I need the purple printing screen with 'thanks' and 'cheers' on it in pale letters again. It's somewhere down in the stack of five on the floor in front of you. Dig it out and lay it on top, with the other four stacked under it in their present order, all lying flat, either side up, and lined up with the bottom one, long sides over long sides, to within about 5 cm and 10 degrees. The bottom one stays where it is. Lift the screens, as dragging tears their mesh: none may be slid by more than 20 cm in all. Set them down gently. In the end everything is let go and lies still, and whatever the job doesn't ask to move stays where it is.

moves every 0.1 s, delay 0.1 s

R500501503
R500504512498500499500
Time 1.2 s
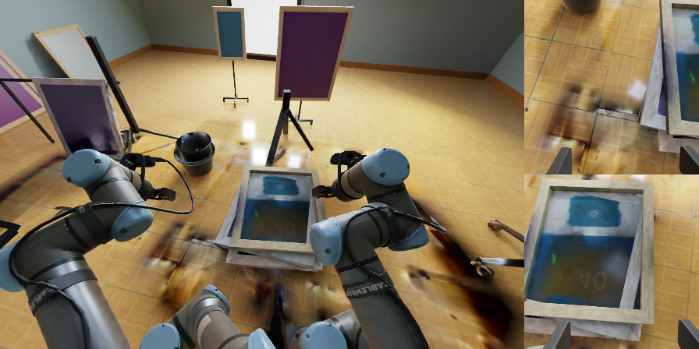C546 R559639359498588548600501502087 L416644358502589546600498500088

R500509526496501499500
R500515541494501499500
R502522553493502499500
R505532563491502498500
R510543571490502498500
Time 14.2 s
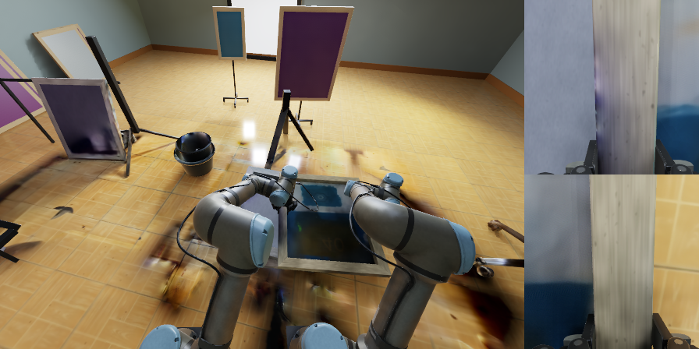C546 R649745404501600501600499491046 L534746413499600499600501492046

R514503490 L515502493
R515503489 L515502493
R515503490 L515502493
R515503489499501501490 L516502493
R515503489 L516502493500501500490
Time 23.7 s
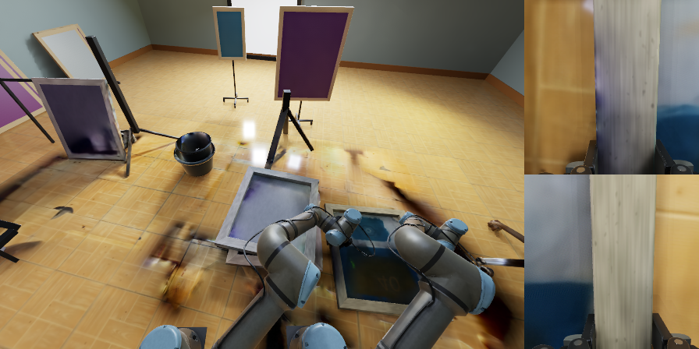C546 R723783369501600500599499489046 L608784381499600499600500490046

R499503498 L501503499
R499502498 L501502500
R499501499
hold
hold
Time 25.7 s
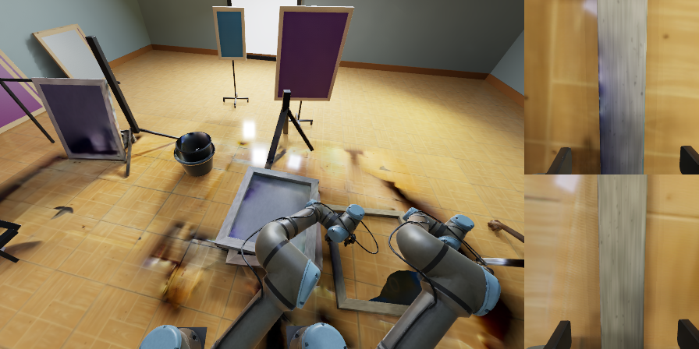C546 R723774369500600500599500489087 L608775380499600499599501489088

R500483499 L500484500
R500482499 L501481501
R500483499 L500482500
R500483500 L500481500
R501483500 L500481500
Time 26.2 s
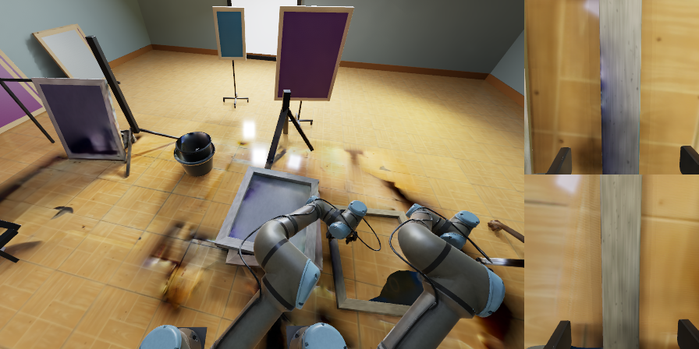C546 R722767369500600500599500489087 L608767380499600499599501489088

R501481500 L500482500
R501482500 L500484500
R501482500 L501483501
R501483500 L500483501
R501481500 L501481501
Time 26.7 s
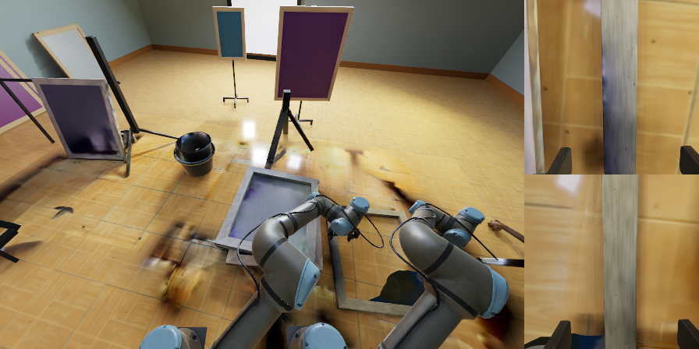C546 R722760369500600500599500489087 L608760380499600499599501489088

R501481500 L500481500
R501481500 L500482500
R501481500 L500482500
R501481500 L500482500
R501482500 L501482501
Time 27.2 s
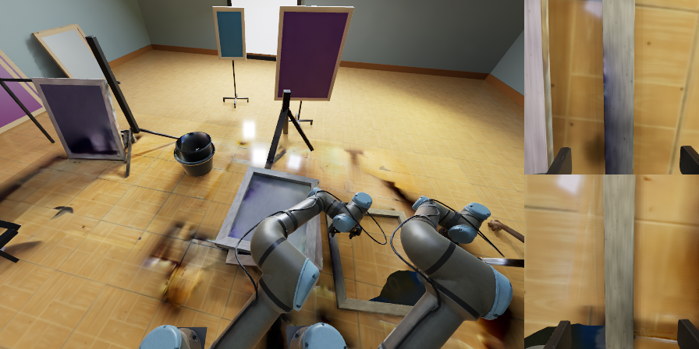C546 R722753369500600500599500489087 L608753380499600499599501489088

R501488500 L500488500
R500494499 L500494500
R501498500 L500499500
hold
hold
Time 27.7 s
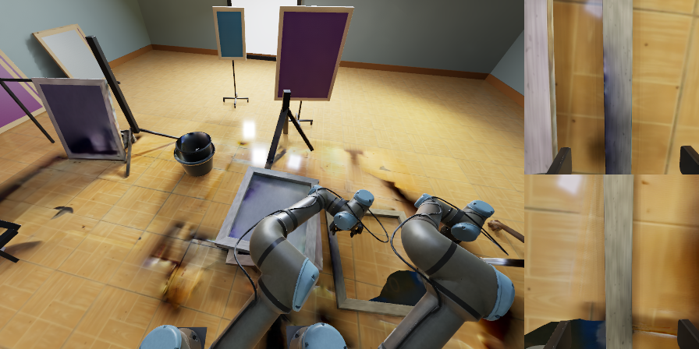C546 R723749369500600500599500489087 L608749380499600499599500489088

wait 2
L494501506
L479501525
L454501553500501500500
L428498579500502499500
L403498595500504499500
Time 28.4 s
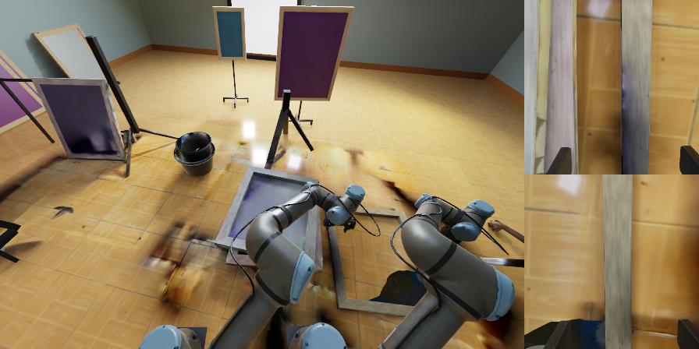C546 R723749369500600500599500489087 L598750391499600499599501489088

L382498601500504499500
L418498566
L406498563501502500500
L388498563501503500500
L398498556501503500500
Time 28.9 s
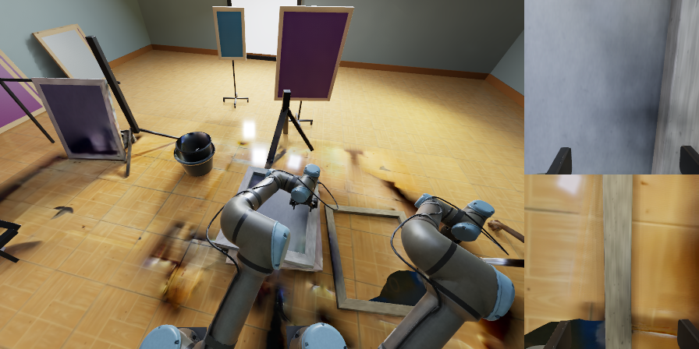C546 R723749369500600500599500489087 L554750424500600499599500483088

L396498547501503500500
L386499541501504500500
L397499536
L405498525500503500500
L406499519
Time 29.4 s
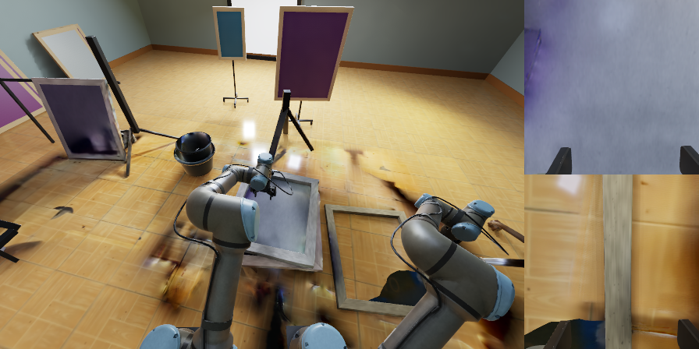C546 R723749369500600500599500489087 L505750442500600500598500478088

L381499519500503500500
L410498510
L444498504
L474498502
L493499501
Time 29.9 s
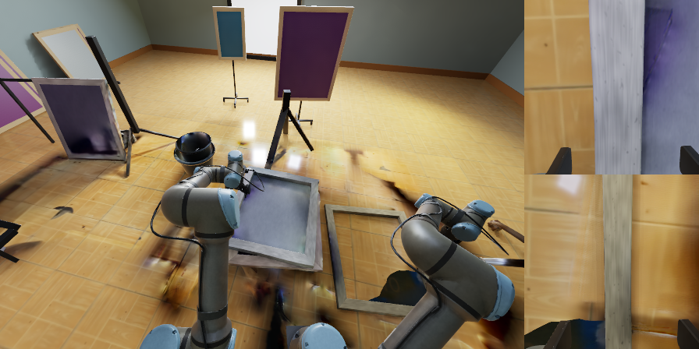C546 R723749369500600500599500489087 L468750446500600499597500475088

L498498501
L499498501
L499498501
L499498501
L499499501
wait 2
R494500506
R477500525
R450500552500502500500
R421497578
R395497591500503499500
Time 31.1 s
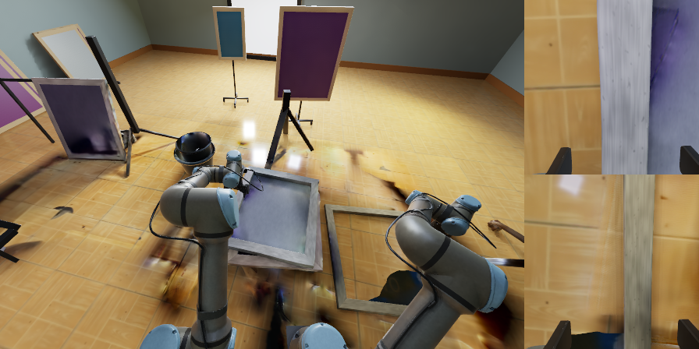C546 R712749379500600500599500488087 L467750446500600500597500475088

R372497595501503499500
R411498561
R400498555501502500500
R381499552500502500500
R392498545
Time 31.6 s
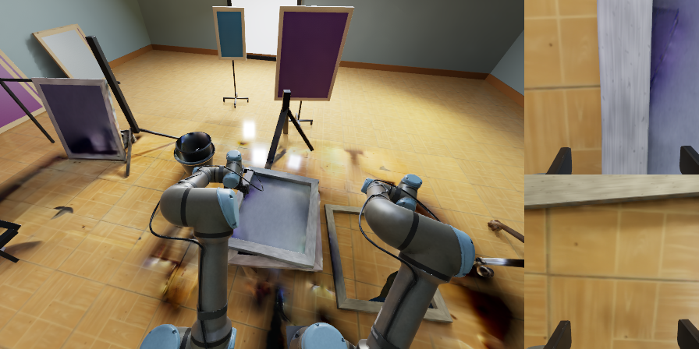C546 R665749410500600500599500484087 L467750446500600500597500475088

R393498533500502500500
R385499524501503500500
R395499522
R405499511501502500500
R408500503500502501500
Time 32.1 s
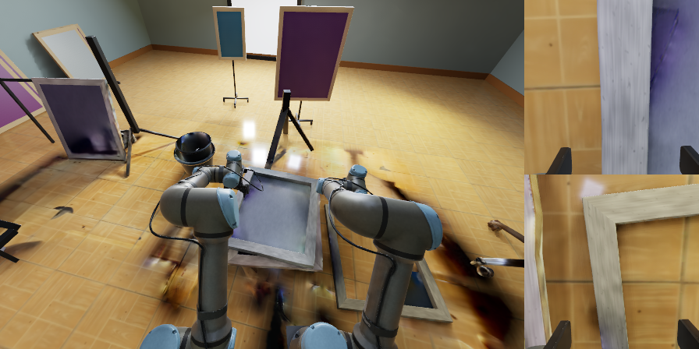C546 R615750421501600500598499480087 L467750446500600500597500475088

R385501498
R415499493500502500500
R447499493
R477499497
R494499500
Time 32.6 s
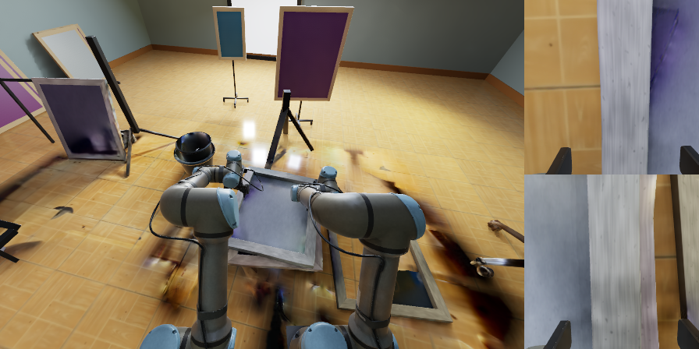C546 R579750419500600499597500477087 L467750446500600500597500475088

hold
hold
hold
R499505500500500500485 L500506500500501500485
R499511500500500500485 L500512500500501500485
R499516499500500501485 L501517499500501500485
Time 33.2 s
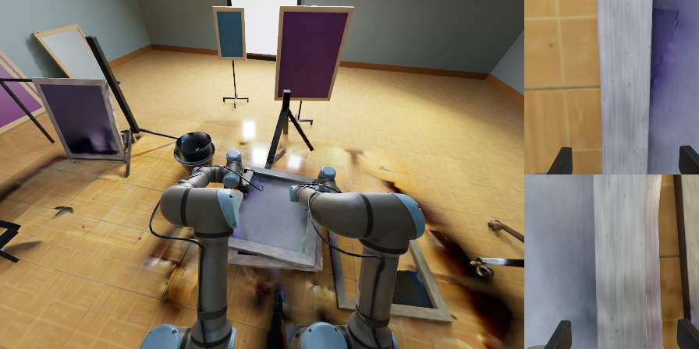C546 R578751419500600500597500477079 L467751446500600500597500475080

R499518499 L501519498
R499517499 L501519498
R500516499 L501518498
R500514498 L501516497
R499513498 L501514498
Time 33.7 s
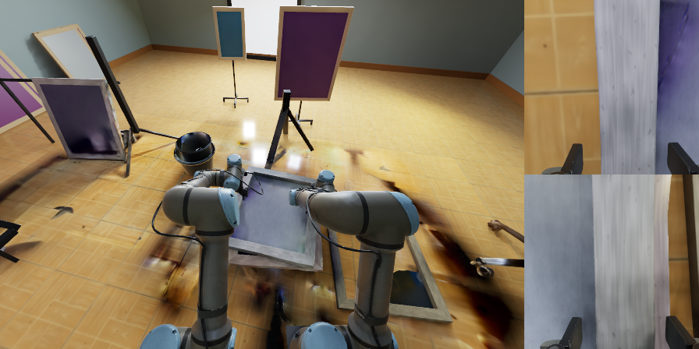C546 R578757419500600500597500477071 L467757446500600500597500475072

R499509498 L501511498
R500507499500500500495 L501508498
R500505499500500500495 L501506498
R500505499500500500487 L501506498499500500487
R499503498500500500492 L501505498499500500487
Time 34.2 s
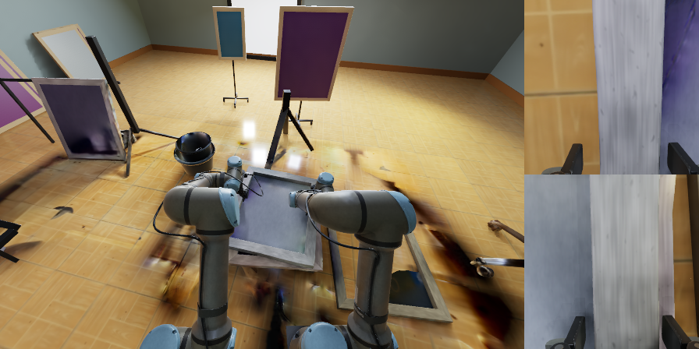C546 R578760419500600500597501477066 L467760446500600500597500475072

R500502498500500500482 L501503498499500500478
R500501498499500500489 L501501498500500500490
R500499500499500500477 L501500498500500500477
R500498500499500500483 L500499499500500500485
R500497500500500500460 L500497499499500500460
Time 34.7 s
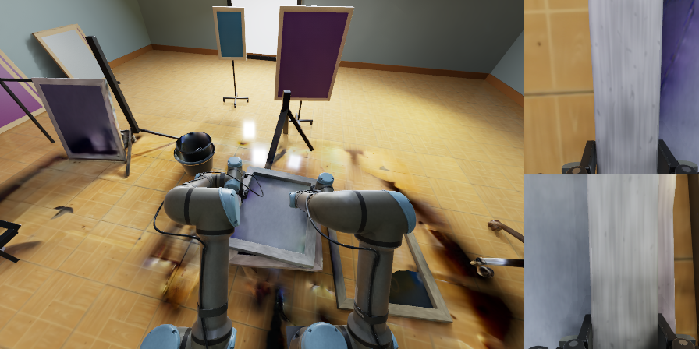C546 R578761418500600500597500477051 L467761446500600500597500475051

R500495500501500500460 L500496499499500500460
R500489501501500500460 L500490500500500500460
R500485501 L500485501
R499482501 L500481501
R499482501 L500481500
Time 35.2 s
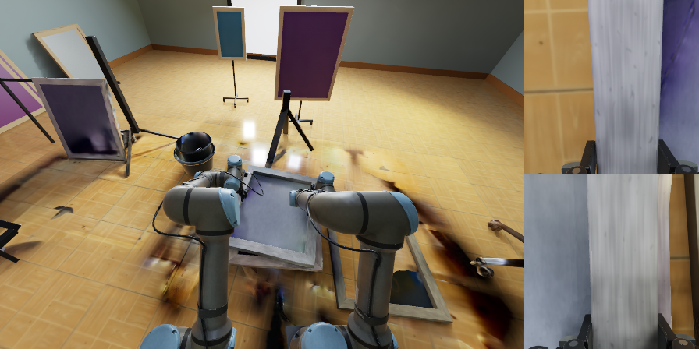C546 R578758418500600500597500477051 L467758445500600499597500475051

R500487502 L500486501
R500493502 L500492501
R500498501 L500498501
R500498501 L500498501
R500498501 L500498501
R500498501 L500498501
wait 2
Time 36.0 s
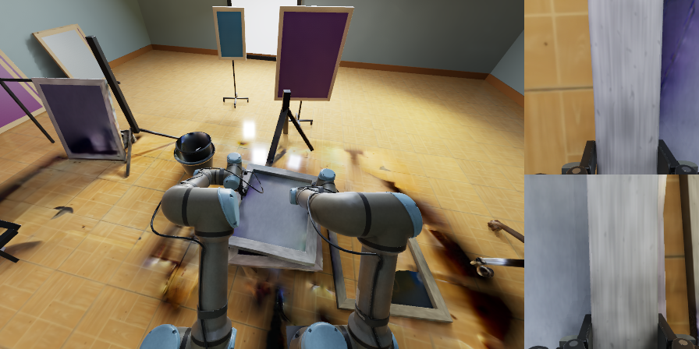C546 R578754418500600500597500477051 L467754446500600500597500475051

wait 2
R505500498 L506500497
R511500496 L511500494
R516500494 L516500492
R516501493 L516501491
R516501492 L516501491
R516501492500499500490 L516502490
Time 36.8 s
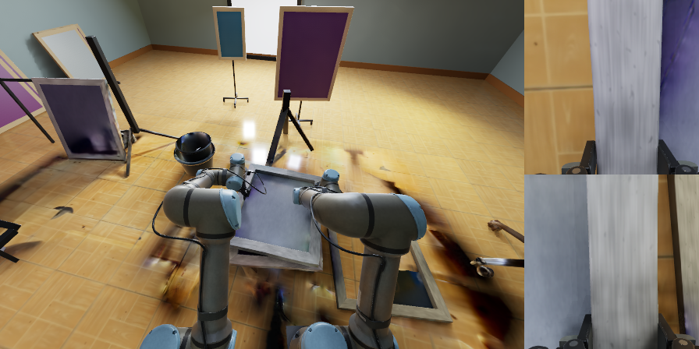C546 R583753417499600500597501477051 L472753444500600500597500475051

R516501493 L516501491
R514501494 L514501492
R514501494 L514501492500499500490
R515501493 L515501491
R516501492 L516501491
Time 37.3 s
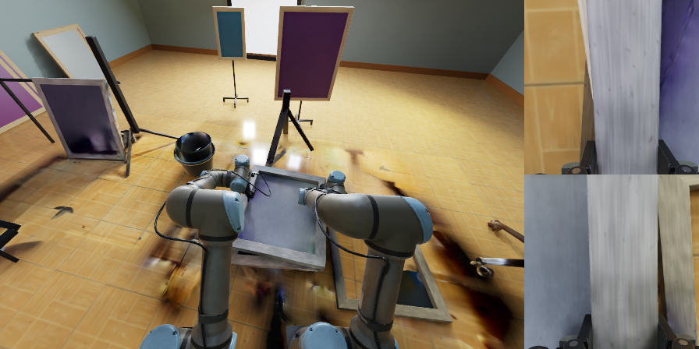C546 R589753415499600501598501478051 L478754441500600500597500475051

R516501492 L516500492
R516501492 L516501491
R516501493499499500490 L516501491
R516501493 L516501491
R514501493 L515501492
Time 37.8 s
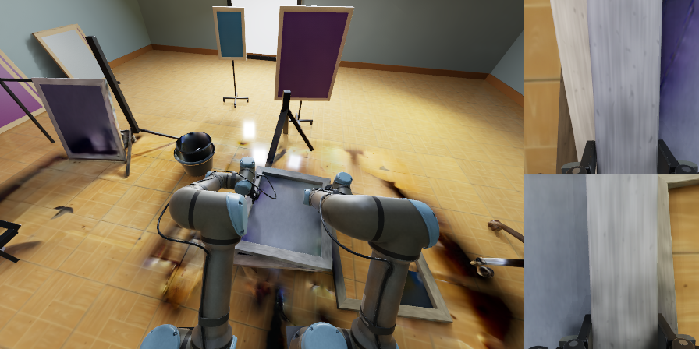C546 R596753412499600500598501479051 L485754437500600500597500476051

R514502493 L515501492500499500490
R514502493 L515501491
R516502493 L516500491
R516502493 L516500491
R516502493 L516500491
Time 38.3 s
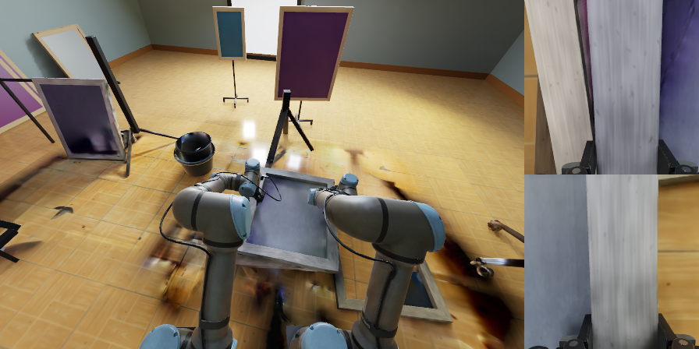C546 R603753410499600500598501479051 L491754435500600500597500477051

R516502492500499500490 L516501490
R516502493 L516501491
R514502493 L515501492499499500490
R514503493 L514501492
R514503493 L514501492
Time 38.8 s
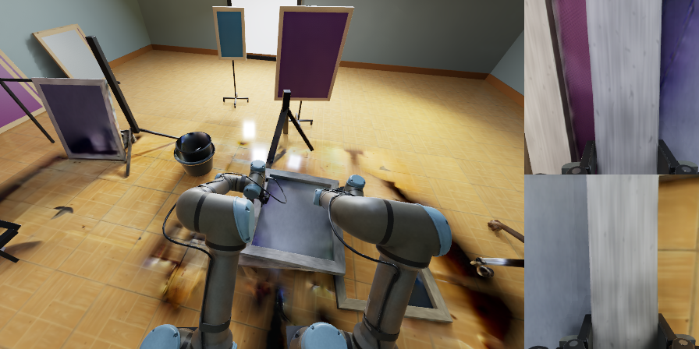C546 R610753408499600501598501480051 L498753431500600500597500477051

R516503493 L516502491
R516502493 L516502491
R516502493 L516501491
R516502493499499500490 L516501491
R516502493 L516501490500499500490
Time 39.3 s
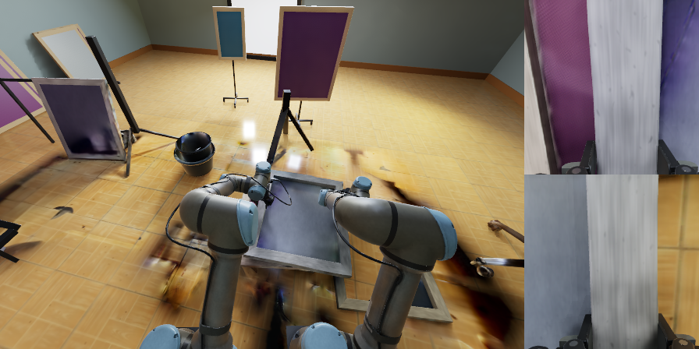C546 R616753405499600500598501480051 L505753429500600500597500478051

R514502493 L514501491
R514503493 L514501491
R514503493 L514501492
R516503493 L516501491
R515502492 L516501491
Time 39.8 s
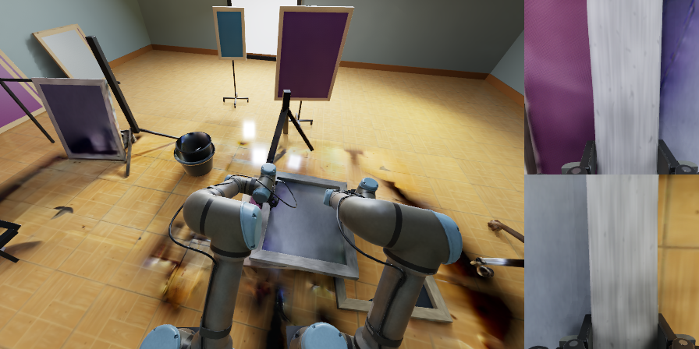C546 R623753403499600500598501481051 L511754425500600500598500478051

R516502493500499500490 L516501491
R516502493 L516501491
R516502493 L516501491500499500490
R514503494 L514501492
R514503493 L514501492
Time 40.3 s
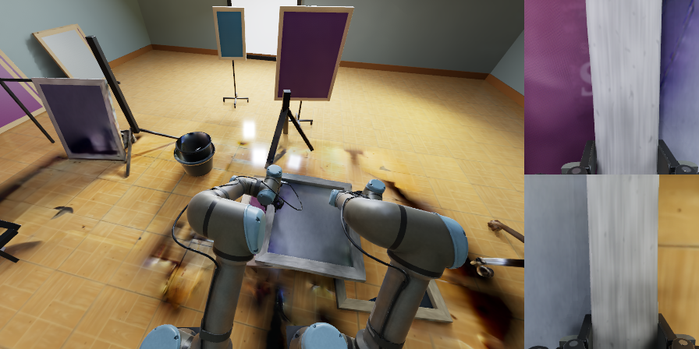C546 R630753401499600501598501482051 L518753422500600500598500479051

R514503493 L515501493
R515502492 L516501492
R516503493 L516502492
R515503492 L516503491
R516503493499499500490 L516503491499499500490
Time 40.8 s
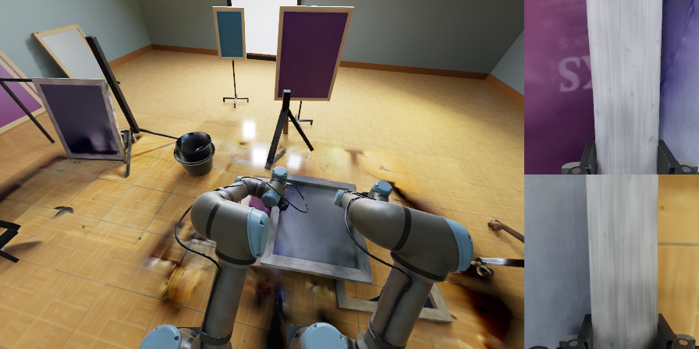C546 R636753398499600501598501482051 L524753419500600500598500479051

R516503492 L516503490
R514503494 L514503491
R513503492 L514503492
R514503493 L514502492
R516503492 L516503491
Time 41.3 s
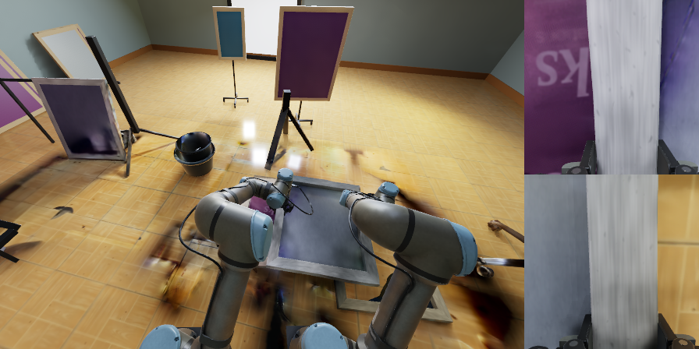C546 R643753396500600500599501483051 L530753416500600500598500480051

R516503492 L516503491
R516503492500499500490 L516503491500499500490
R515503492 L516503490
R515503493 L516503491
R513503493 L514503493
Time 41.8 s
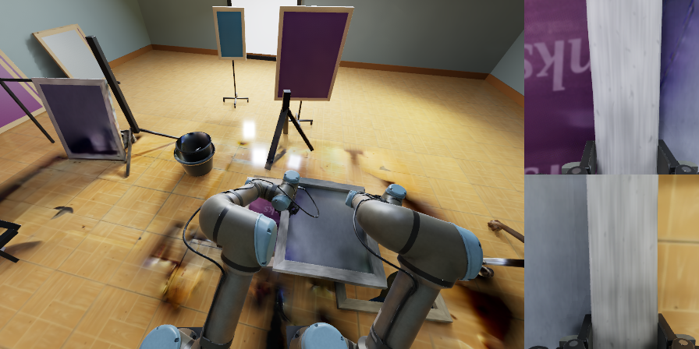C546 R650753394500600501599500484051 L537753413500600500598500481051

R513503493 L514502492
R514503493 L514503491
R515503493 L515503491
R515503493 L516503491499499500490
R515502492 L516503490
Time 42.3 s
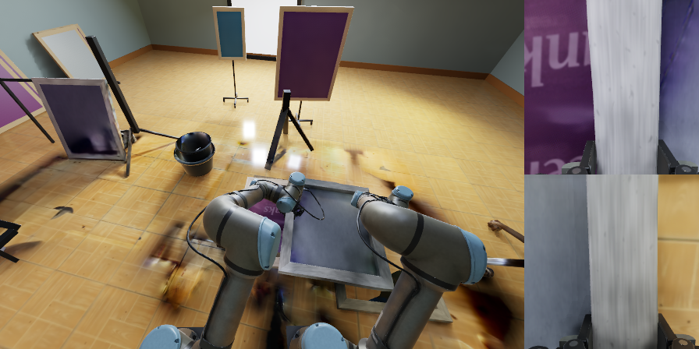C546 R656753392500600501599501484051 L544753410500600500598500481051

R516502492499499500490 L516503490
R515503492 L516503491
R513503494 L514503492
R513503493 L514503492
R514503493 L514503491
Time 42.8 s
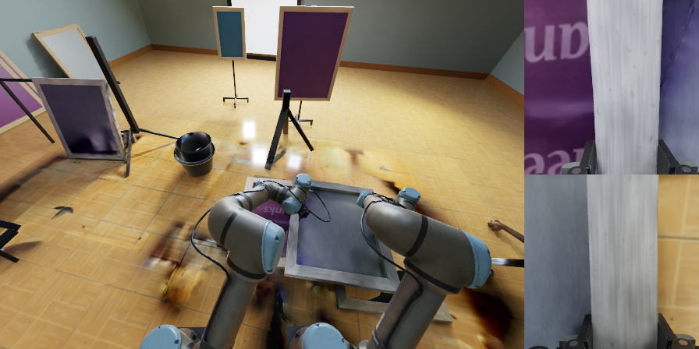C546 R663753389500600500599500485051 L550753407500600500598500482051

R515503492 L516503490500499500490
R516503493 L516503490
R516503493500499500490 L516503490
R515503493 L516503491
R515503492 L515503491
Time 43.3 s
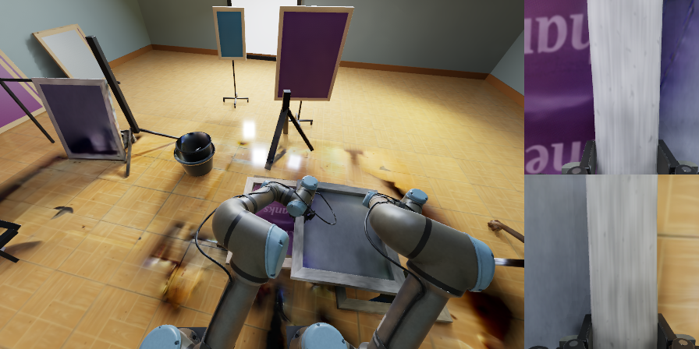C546 R670753387500600500599500486051 L557753404500600500599500483051

R513503493 L514503492
R513503493 L514503491
R514503493 L514503491
R515503493 L515503490499499501490
R515503493 L515503490
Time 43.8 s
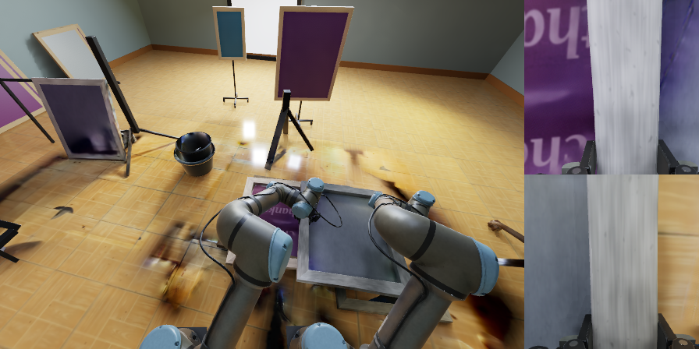C546 R676753385500600501599500486051 L563753401500600500599500483051

R515502493 L515503490
R515503493499499500490 L515504490
R515503493 L516504490
R513503493 L514504491
R513503493 L514503492
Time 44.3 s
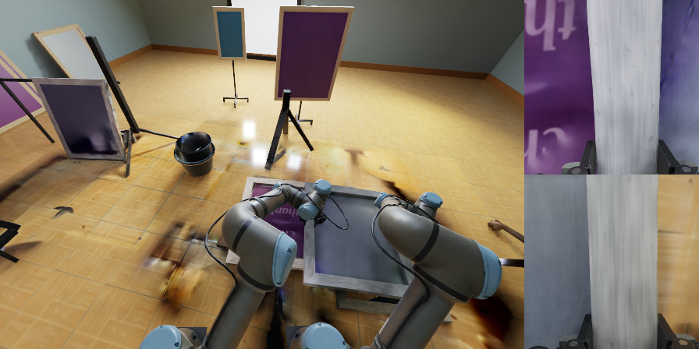C546 R683753382500600500599500487051 L570753398500600500599500484051

R513503493 L514503491500499500490
R515503493 L516503490
R515503492500499501490 L516503490
R515503492 L516503491
R515503492 L515503491
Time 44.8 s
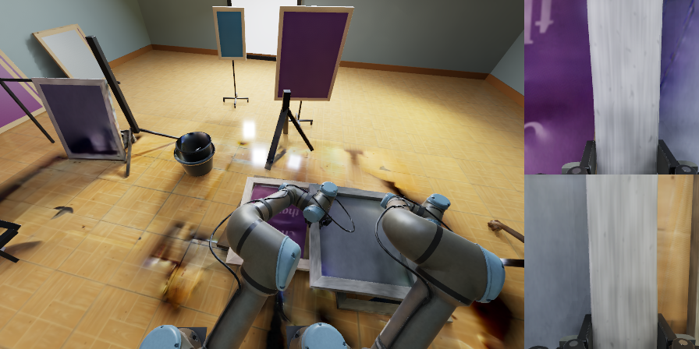C546 R690753380500600500599500487051 L576753395500600500599500485051

R515503493 L515503491
R513503494 L513503491
R513503494 L513504491
R513503493 L514504491499499500490
R515503493 L516504490
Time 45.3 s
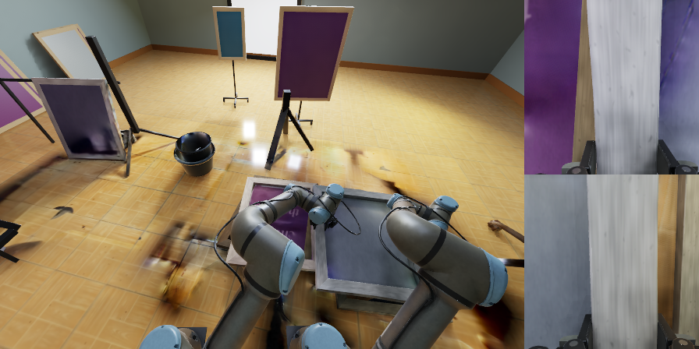C546 R696753378499600500599501488051 L583753392500600500599500485051

R515503492499499500490 L515504490
R515504492 L515503490
R515503492 L515503490
R515503493 L516503490
R513503493 L514503491
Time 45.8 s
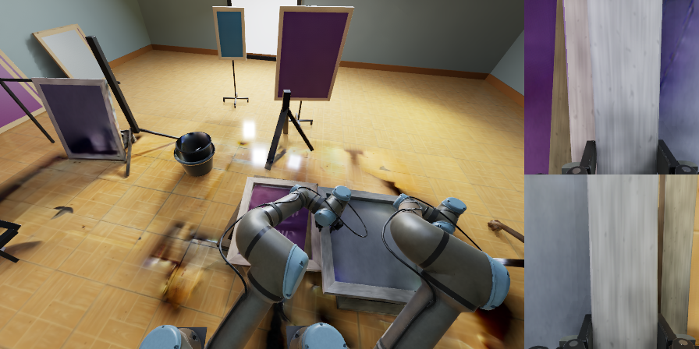C546 R703753375500600500599500489051 L589753389500600500599500486051

R513504493 L514504491500499500490
R513505493 L514505491
R515506493 L515506490
R515506493500499501490 L515506491
R515506493 L515505490
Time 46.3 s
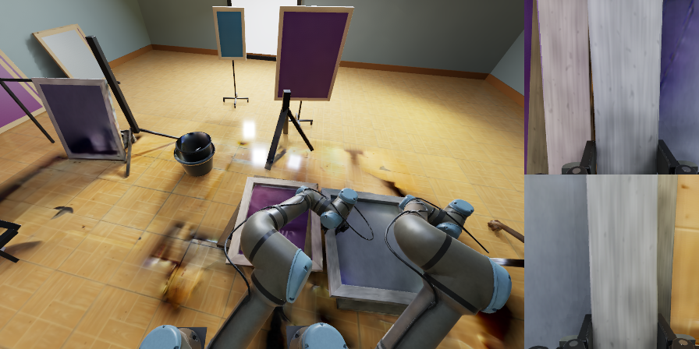C546 R709753373500600500599500489051 L596754386501600500599499487051

R515505493 L515505490
R509505494 L510505493
R509507495 L509508494
R509510495 L509511493499499501490
R512513494 L512513491
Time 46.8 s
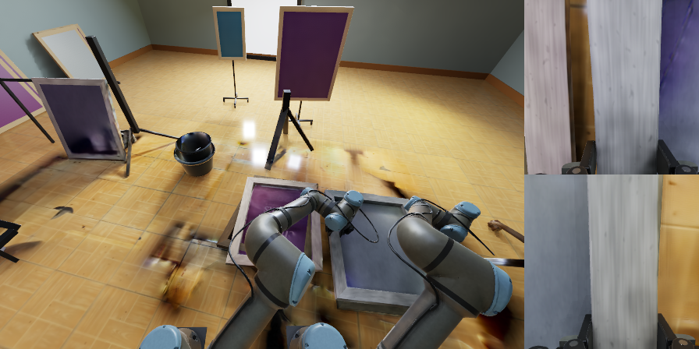C546 R715755371499600500599501490051 L601755384501600500599499487051

R512513494 L512514491
R511512494 L511513492
R509515495 L509515493
R507517495 L507517494
R506519497500499500490 L506519495
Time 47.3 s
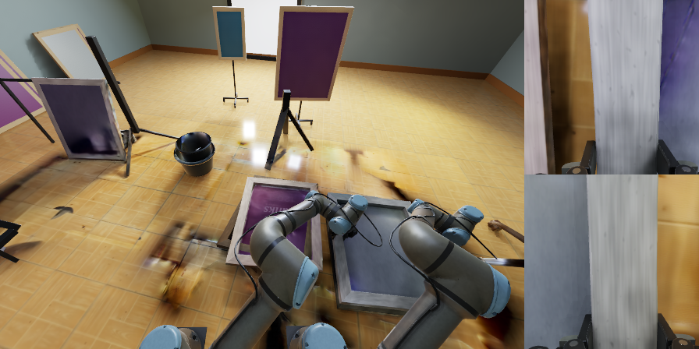C546 R720759369499600500599501490051 L606759381500600500599500487051

R506517497 L506518495
R505516497 L506517495
R504514497 L505515496
R503514498 L504515497
R501513499 L502514497
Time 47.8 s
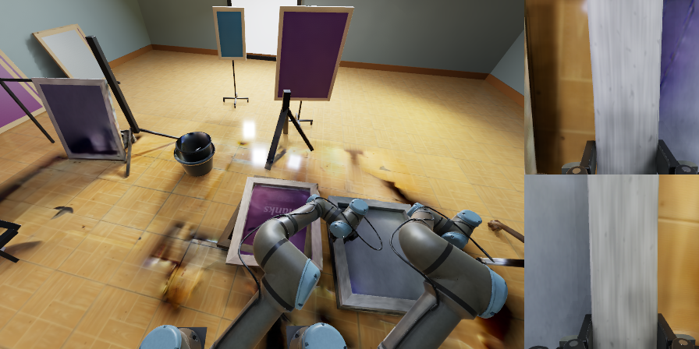C546 R722765369500600501600501491051 L608765380500600500599500487051

R500513499 L501514497
R500512498 L501512497
R500512498 L501512497
R500511498 L501511497
R499509499 L500510498
